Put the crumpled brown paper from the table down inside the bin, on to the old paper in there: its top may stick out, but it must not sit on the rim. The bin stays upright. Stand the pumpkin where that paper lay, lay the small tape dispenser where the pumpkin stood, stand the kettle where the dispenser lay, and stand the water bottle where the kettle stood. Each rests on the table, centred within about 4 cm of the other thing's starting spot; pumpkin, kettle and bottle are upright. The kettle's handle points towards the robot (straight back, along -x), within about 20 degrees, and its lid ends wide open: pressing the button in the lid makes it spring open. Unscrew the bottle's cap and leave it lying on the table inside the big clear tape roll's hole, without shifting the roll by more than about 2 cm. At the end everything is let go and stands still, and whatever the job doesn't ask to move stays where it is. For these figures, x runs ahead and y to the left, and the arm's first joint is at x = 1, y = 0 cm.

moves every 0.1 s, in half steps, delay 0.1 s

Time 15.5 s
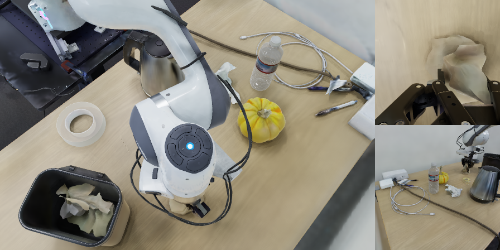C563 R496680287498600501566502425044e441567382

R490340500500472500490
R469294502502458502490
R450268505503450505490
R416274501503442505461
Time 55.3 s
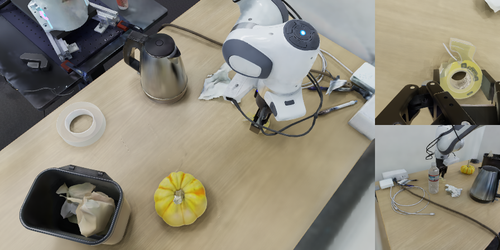C563 R549683341500600500553500585054e455567396

R510498492
R505498493
R501498494
hold
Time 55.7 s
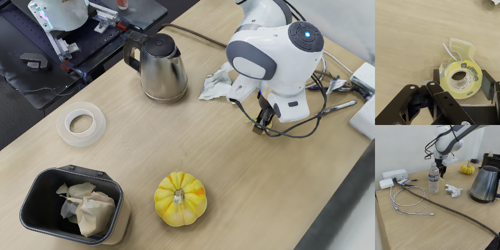C563 R551684341500600500553500585054e456569396

hold
hold
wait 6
R497498504502500500526
R497498504502500500526
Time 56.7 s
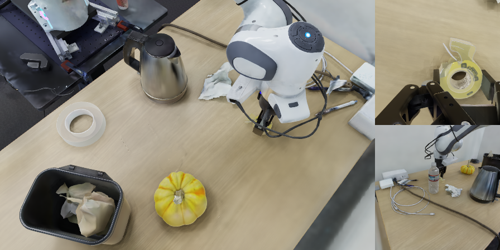C563 R551684340500600500553501585054e456570396

R497498504502500500526
R498498502502500500518
R500498502500500500505
hold
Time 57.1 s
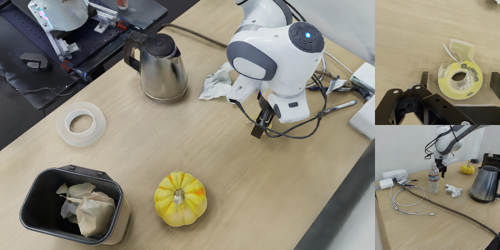C563 R551684340499600500552501585080e456570396

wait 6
R500478502
R500456502
R491410506
R482372511
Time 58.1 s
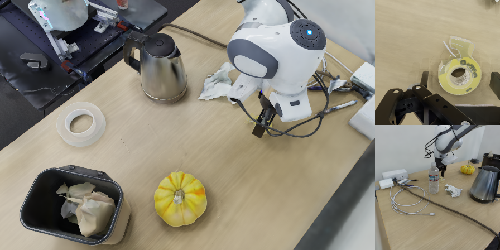C563 R552681340500600499552501585080e456568396

R456348527504498501508
R434338541504496501508
R400354559506494501507
R373372572506494501500
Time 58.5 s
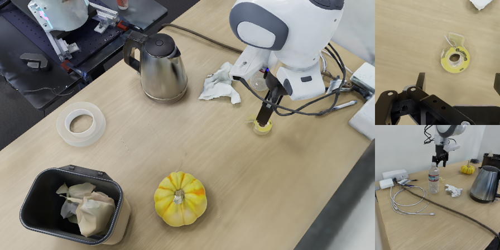C563 R549659340499600497551503586088e450554400

R348400584506494499500
R335420592506494499500
R328438595505494497500
R326448594503494496500
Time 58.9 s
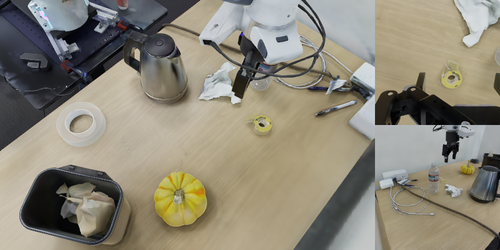C563 R530643350497600499548502588088e436534409

R328450593501494496500
R331450591501494494500
R335448590499494494500
R335448588497494493500
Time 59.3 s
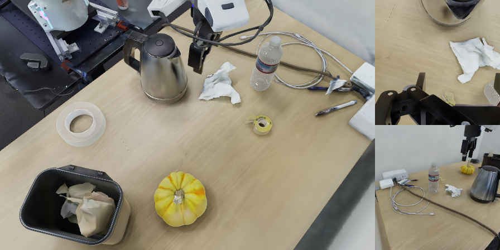C563 R506635362497600501545500589088e419520425

R340452583497496493500
R345456579495496493500
R373470562497498493500
R399482551497500493500
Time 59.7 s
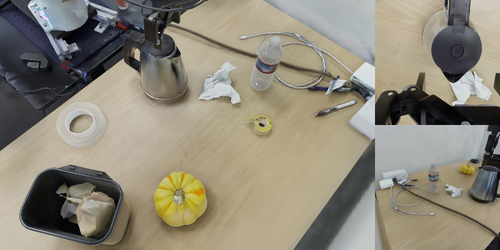C563 R483629374497600501542500591088e403514444

R441490532
R472494517
R497494506
R506494499
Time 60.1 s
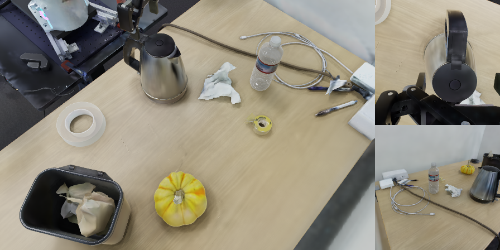C563 R472628379497600500542501591088e394514455

R511494498
R511494498
R509494496
R507494493
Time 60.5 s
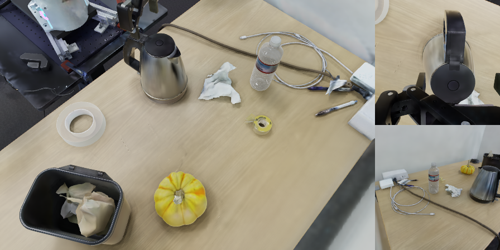C563 R472628380499600500542500591088e393514455

R505494493
R503494494
R501496496
R500496498
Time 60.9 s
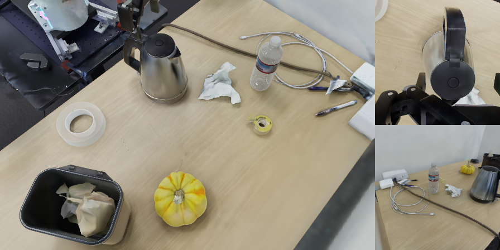C563 R473628379500600500542500591088e393514455

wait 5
R489512506
R479526512
R472556517
R468582519500502502500
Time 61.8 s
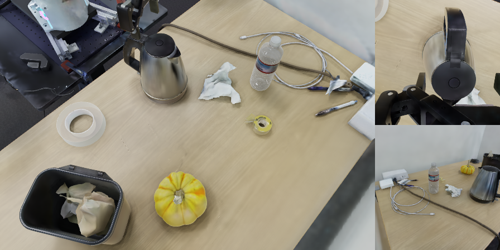C563 R472629379500600500542500591088e393514455

R475602516
R484612511
R495600505
R502588502
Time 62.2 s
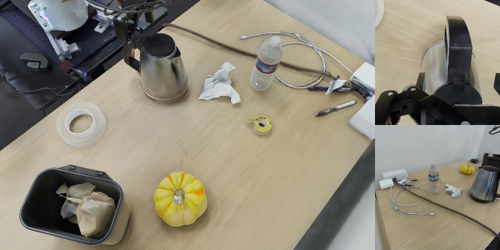C563 R468640381500600499542501591088e395514453

R504562499
R506540499
R504526501
R504516501
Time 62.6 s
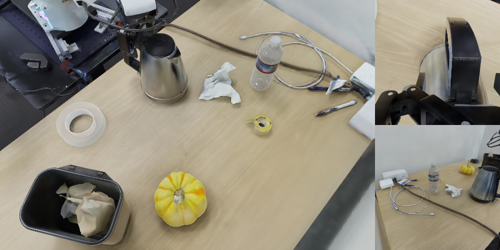C563 R468647381500600500543500590088e399513448

R506514501500502502460
R506514501500502502460
R504514501500502502460
R502512498500502502460
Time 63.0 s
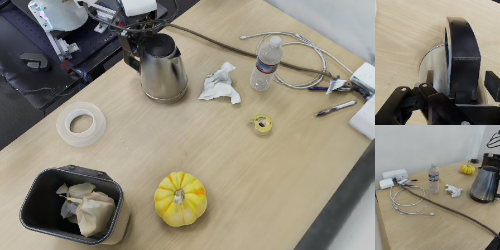C563 R468648382500600500542500591060e399513448

R500510498500502502460
R500506498500502500460
R500502498500500500469
R500502498500500500469
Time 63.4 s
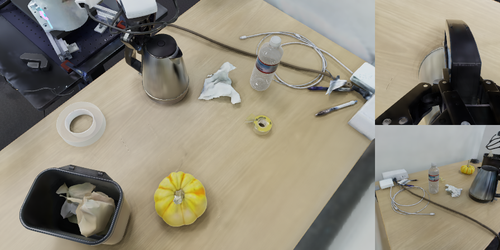C563 R468649382500600500543500590031e400513447

R500502498500500500469
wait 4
R500496498
R500488498
R500478498
R500466498
R500456498
R500448498
R502448498
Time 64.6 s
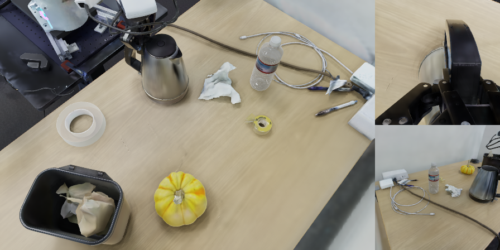C563 R468649382499600501544499590031e400513447

R504450499
R502454500
R502456502
R500456502
